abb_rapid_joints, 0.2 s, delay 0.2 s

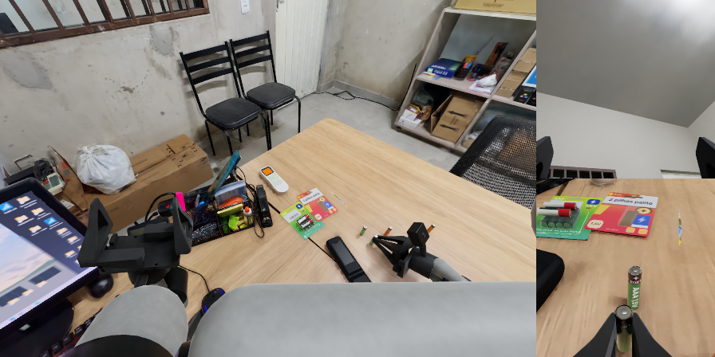R joints -13 75 -70 -92 39 -50 -5, 366 -236 37, 71 64 -29, 67 -74 1, 9. L joints 52 19 22 -141 9 -79 -3, 239 241 372, 26 -18 95, 19 -95 -23, 89. Torso joints 607. Base. Camera 64 61 602, 70 2 -72, 0 -100 -2
T_ROB_R: MoveAbsJ [-13.0,74.8,-69.9,-91.9,39.2,-50.1,-5.4], vmax, fine, tool0;
T_ROB_R: g_MoveTo 9.1;
T_ROB_L: MoveAbsJ [51.8,18.7,22.3,-140.6,8.8,-79.5,-3.5], vmax, fine, tool0;
T_ROB_L: g_MoveTo 89.0;
Set_torso [607.3];
Set_base [0.0,0.0,0.0];

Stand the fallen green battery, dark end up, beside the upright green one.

T_ROB_R: MoveAbsJ [-12.7,74.5,-69.8,-91.6,39.0,-50.2,-5.4], vmax, fine, tool0;
T_ROB_R: g_MoveTo 0.0;
